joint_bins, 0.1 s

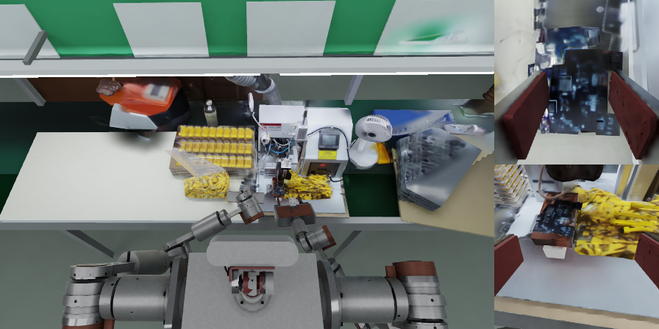R joints 99 -87 -118 -112 -15 68 25, 444 -156 97, 82 9 -57, 10 -100 -1, 84. L joints -107 -109 154 -85 13 99 -60, 475 25 41, 38 -1 -93, -5 -100 0, 41. Camera -91 -1 1302, 51 2 -86, 1 -100 -2

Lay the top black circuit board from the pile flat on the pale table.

128 128 128 128 128 128 128 255 127 127 128 125 127 132 129 108
